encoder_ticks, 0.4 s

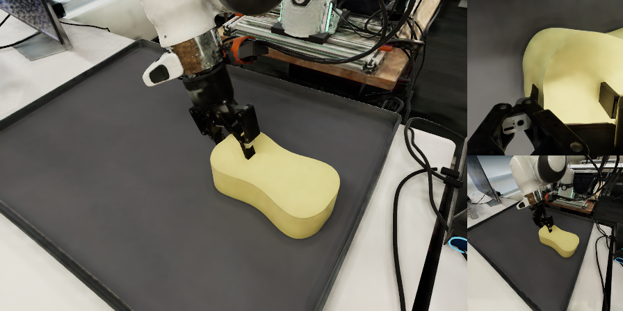R joints 14 27 -5 -123 46 148 -26, 561 129 57, 3 37 -93, 8 93 37, 66. Camera 879 367 465, -54 -42 -72, -56 82 -6
2203,2355,1986,650,2575,3731,1757,66

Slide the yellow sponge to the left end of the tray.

2228,2299,1961,643,2501,3703,1845,66
